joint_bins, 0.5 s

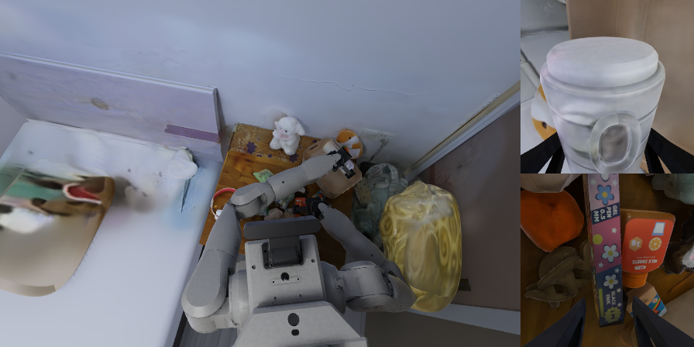R joints 13 -40 21 126 65 -39 83, 362 -220 67, 24 -2 -97, 97 -3 25, 42. L joints 56 -11 -79 -60 -43 11 54, 578 -392 155, 37 -43 -82, -39 73 -56, 66. Camera 38 54 1375, 38 -2 -92, -10 -100 -2

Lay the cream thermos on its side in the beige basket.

130 137 127 120 133 136 124 123 116 122 121 154 124 120 104 71
